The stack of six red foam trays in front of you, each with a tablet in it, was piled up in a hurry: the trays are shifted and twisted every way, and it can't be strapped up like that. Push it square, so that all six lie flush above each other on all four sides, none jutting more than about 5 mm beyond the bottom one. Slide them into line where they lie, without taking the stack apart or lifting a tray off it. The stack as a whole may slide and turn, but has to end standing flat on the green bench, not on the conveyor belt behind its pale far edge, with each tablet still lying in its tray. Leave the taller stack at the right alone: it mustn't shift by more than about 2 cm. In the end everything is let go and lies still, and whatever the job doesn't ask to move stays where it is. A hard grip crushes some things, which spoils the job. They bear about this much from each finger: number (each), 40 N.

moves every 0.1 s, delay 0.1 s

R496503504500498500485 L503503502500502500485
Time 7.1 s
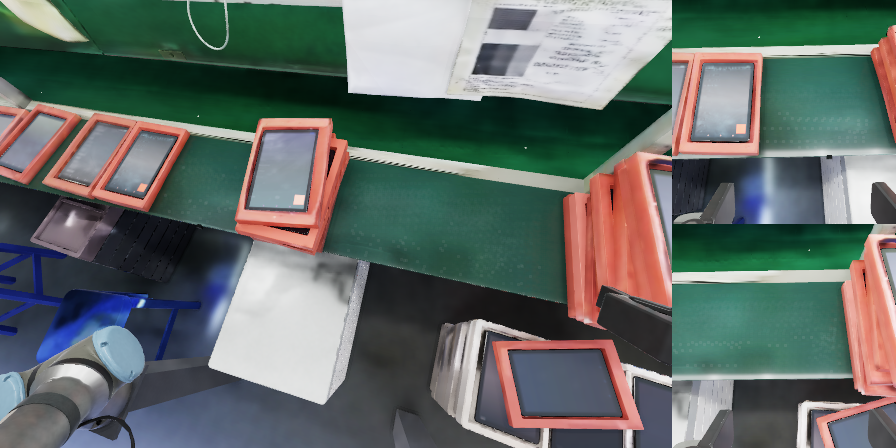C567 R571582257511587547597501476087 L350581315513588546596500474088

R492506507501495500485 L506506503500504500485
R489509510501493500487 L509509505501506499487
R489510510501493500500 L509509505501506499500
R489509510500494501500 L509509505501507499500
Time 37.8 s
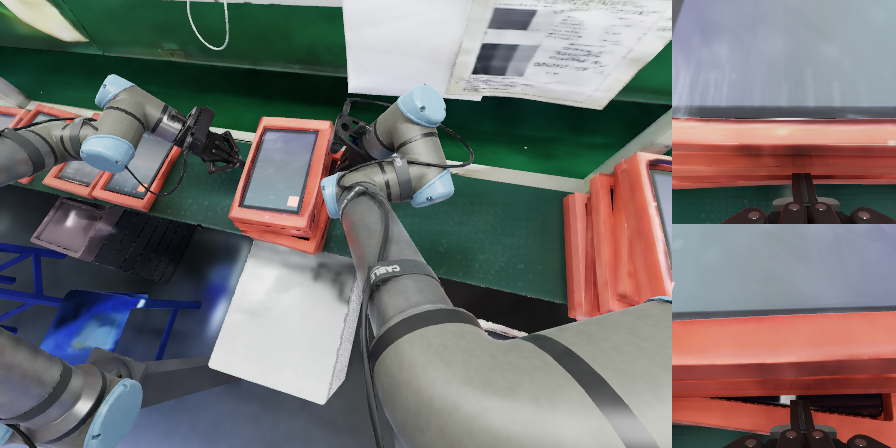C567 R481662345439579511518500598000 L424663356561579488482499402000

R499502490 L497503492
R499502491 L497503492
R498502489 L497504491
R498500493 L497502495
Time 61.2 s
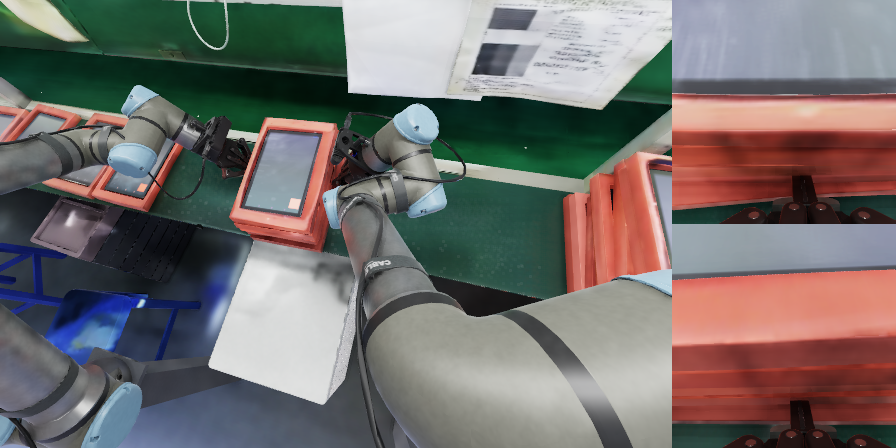C567 R482672347441579513522500598000 L429672358560579487479500402000

R495498505 L499498502
R496498503 L500498501
R496498503 L500498501
R496498503 L500498501500499499500
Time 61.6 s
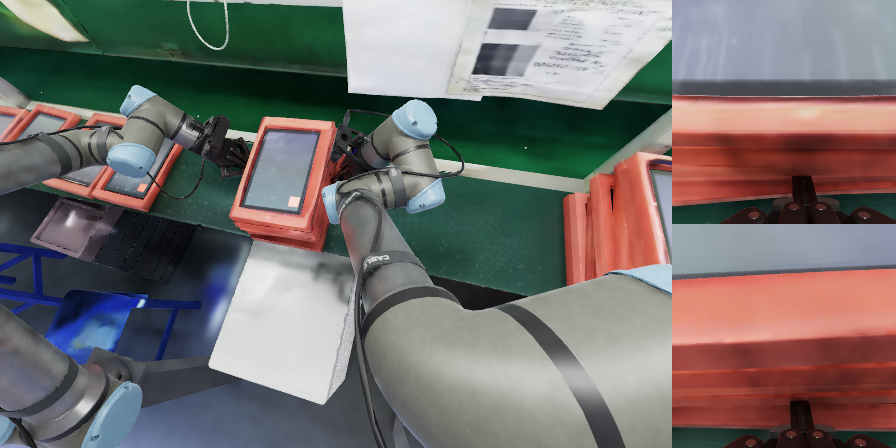C567 R481672349440579512520501598000 L429672359560579487480500402000

R496498504501498501500 L499498502
R496498504 L499498502
R496498503 L499499501500499500500
R496498503 L500499501
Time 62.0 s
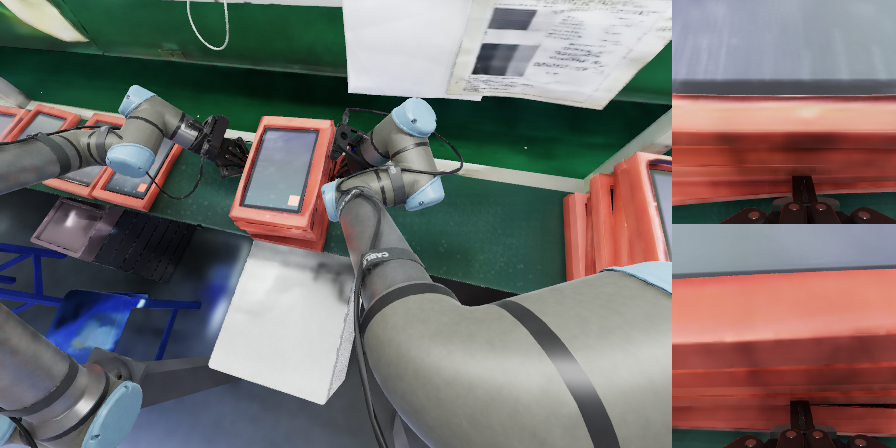C567 R481672350440579511519500598000 L428672359560579488481500402000

R496498503 L500499501
R496498503500499500500 L500498501
R496498503 L500498501500499499500
R496498503 L500498501
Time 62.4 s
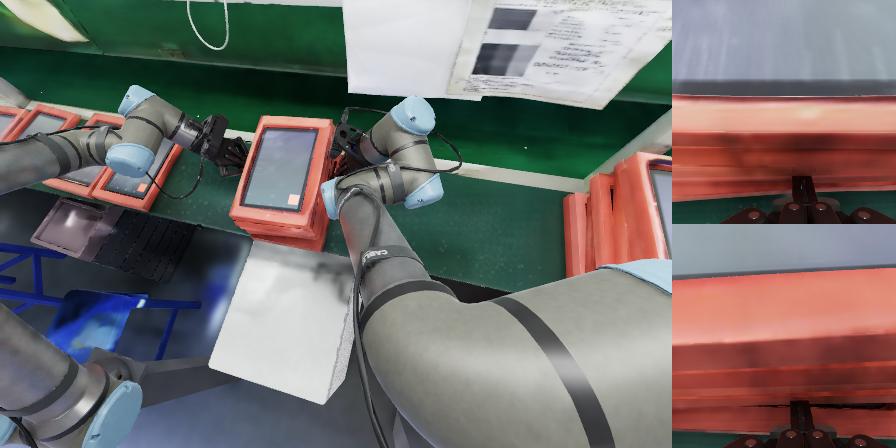C567 R480672351440579511519501598000 L428672360560579488482499402000

R496499502 L500499501
R497500501 L500501500
R497500500 L501502499
R497501500 L501503499
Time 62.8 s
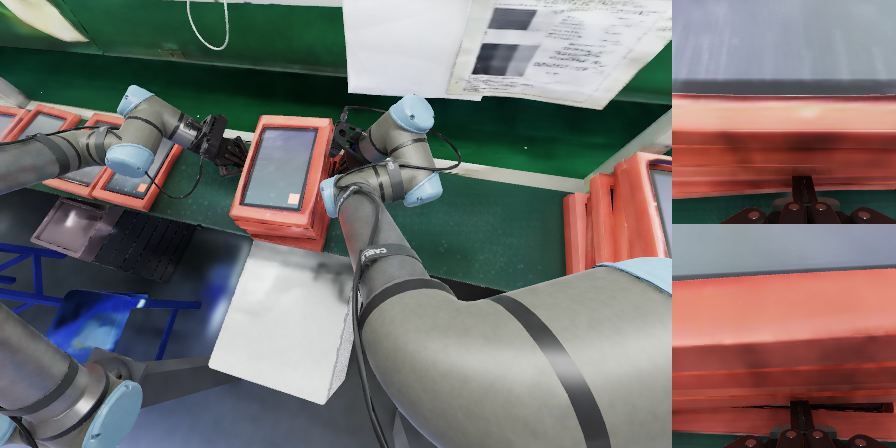C567 R480672351440579511518501598000 L427672360561579489483500402000

R497501500 L501502499
R497500500 L501502499
R497500500
R497500500
R497500500
R497500500
R497500500
R497500500
R497500500
R498497500 L501498499
R498495500500498501500 L501496499
R498495500 L501496499
